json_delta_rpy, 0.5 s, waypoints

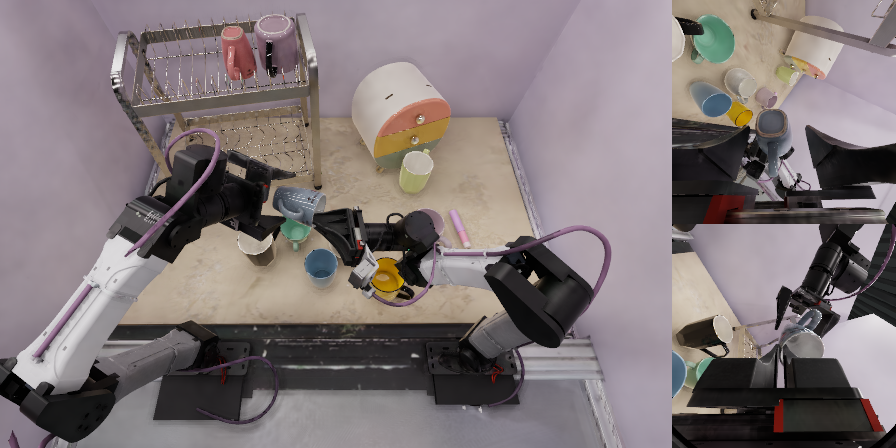R 219 50 267, -9 98 19, 16 -17 97, 6. L 253 111 306, 65 -44 -62, 58 -24 77, 89. Camera -114 10 858, 49 -1 -87, 0 -100 1

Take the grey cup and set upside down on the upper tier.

{"right": {"grip": 0.00}, "left": {"position": {"x": 7.2, "y": -2.1, "z": -16.4}, "rotation": {"roll": 0.7, "pitch": 1.1, "yaw": 1.0}}}
